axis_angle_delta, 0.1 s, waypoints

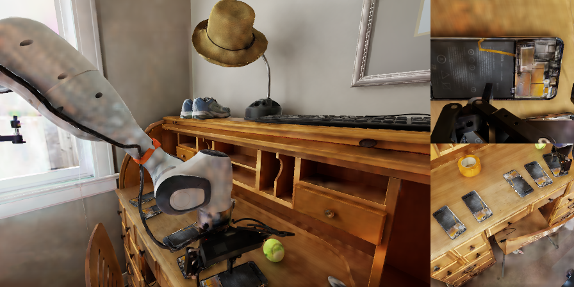R 539 -399 199, 1 -1 -100, -87 49 -1, 84. Camera 232 -642 638, 78 60 -19, 61 -79 0

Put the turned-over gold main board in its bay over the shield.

position: -0.3 0.7 5.8; rotation: 0.72 0.67 0.15 0.6
